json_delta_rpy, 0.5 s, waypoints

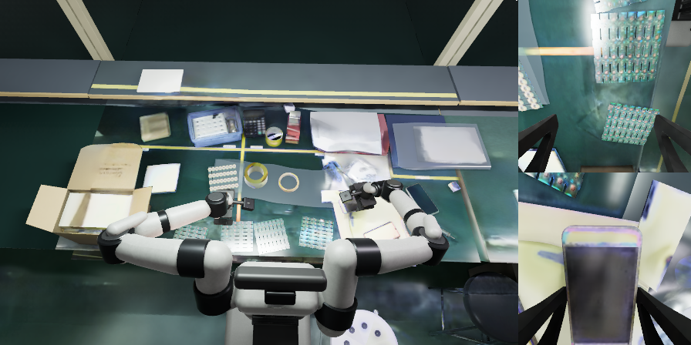R 394 -357 82, -4 17 -98, 97 26 0, 66. L 308 175 182, 0 0 -100, -100 2 0, 89. Camera -93 33 1268, 47 2 -88, 1 -100 -1

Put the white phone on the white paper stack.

{"right": {"position": {"x": -30.3, "y": -74.0, "z": -36.3}, "rotation": {"roll": -0.1, "pitch": 0.2, "yaw": 8.8}, "grip": 0.28}, "left": {"position": {"x": -1.6, "y": 1.1, "z": -1.2}}}
